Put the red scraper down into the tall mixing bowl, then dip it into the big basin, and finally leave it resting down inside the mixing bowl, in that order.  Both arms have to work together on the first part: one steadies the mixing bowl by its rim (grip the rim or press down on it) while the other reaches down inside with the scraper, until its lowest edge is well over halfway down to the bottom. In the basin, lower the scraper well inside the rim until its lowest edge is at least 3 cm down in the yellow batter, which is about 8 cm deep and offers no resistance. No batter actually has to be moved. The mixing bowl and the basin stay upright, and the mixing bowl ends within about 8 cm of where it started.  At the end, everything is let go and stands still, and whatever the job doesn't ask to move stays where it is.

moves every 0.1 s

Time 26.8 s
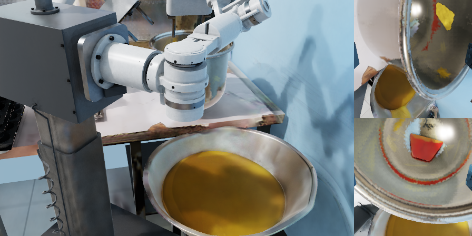C531 R508596564494592538599500515094e536566489 L466603598571570491569429490094e372599586

L497496501
hold
hold
hold
hold
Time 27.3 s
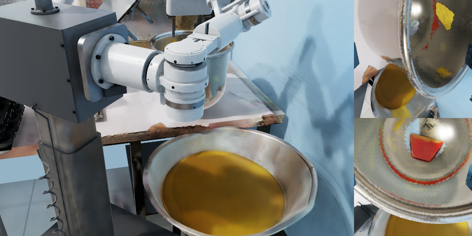C531 R508596564494592538599500515094e536566489 L465602598571570491570429490094e372599586

hold
hold
hold
hold
hold
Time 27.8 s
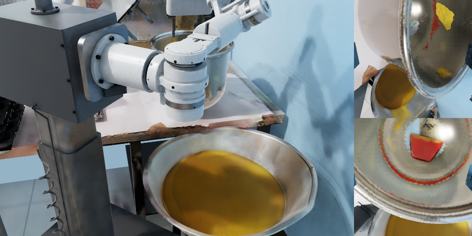C531 R508596564494592538599500515094e536566489 L465602598571570491570429490094e372599586

hold
hold
hold
hold
hold
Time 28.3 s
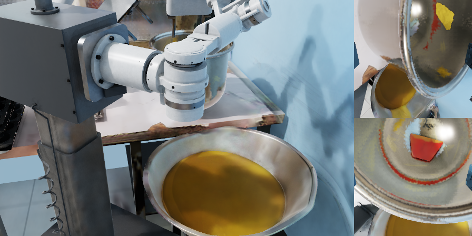C531 R508596564494592538599500515094e536566489 L465602598571570491570429490094e372599586

done
